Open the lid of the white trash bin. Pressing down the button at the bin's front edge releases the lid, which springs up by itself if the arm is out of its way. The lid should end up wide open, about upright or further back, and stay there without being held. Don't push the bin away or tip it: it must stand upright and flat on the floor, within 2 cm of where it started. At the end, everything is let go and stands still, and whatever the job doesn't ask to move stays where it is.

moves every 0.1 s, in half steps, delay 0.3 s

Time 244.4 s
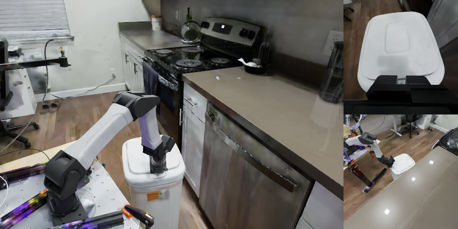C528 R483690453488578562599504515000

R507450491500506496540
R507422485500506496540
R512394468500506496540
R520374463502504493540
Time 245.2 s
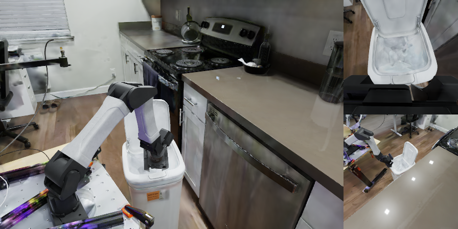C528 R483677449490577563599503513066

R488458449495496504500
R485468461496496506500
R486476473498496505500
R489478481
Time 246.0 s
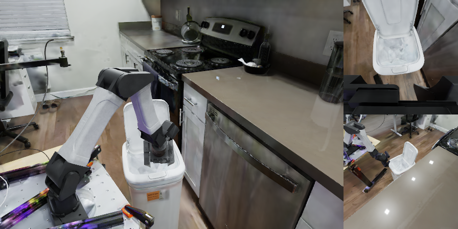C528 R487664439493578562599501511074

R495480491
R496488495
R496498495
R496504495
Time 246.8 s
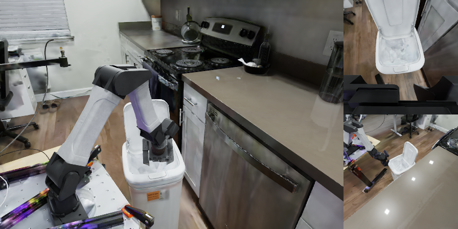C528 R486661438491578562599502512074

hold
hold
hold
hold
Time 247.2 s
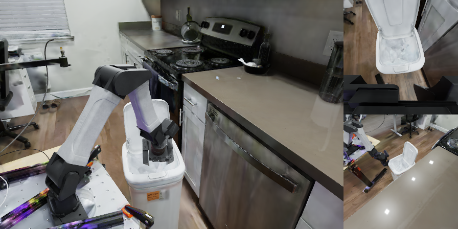C528 R485661438491578562599502512074

hold
hold
hold
hold
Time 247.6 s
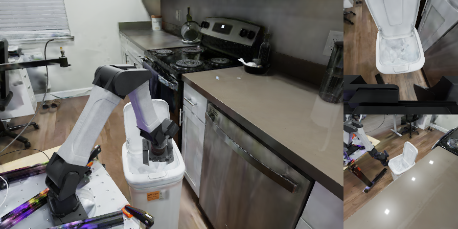C528 R485661438491578562599502512074

hold
hold
hold
hold
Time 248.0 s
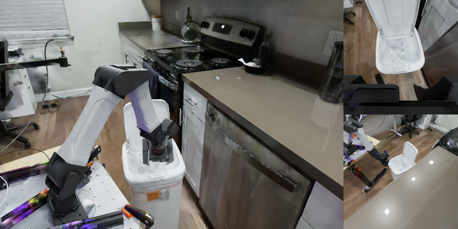C528 R485661438491578562599502512074

done
